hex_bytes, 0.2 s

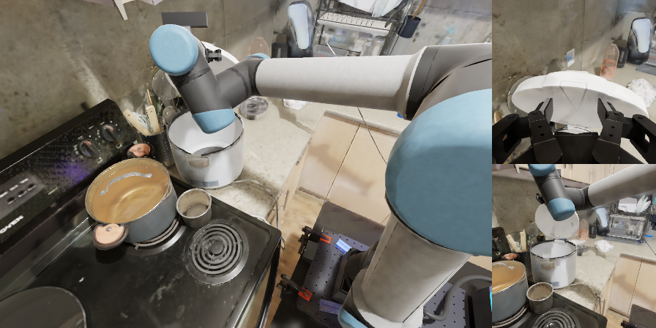R -131 286 649, -4 44 90, 100 0 5, 55. Camera 885, 0 75 66, 100 0 0

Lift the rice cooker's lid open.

7D179D8088237AD7565B4
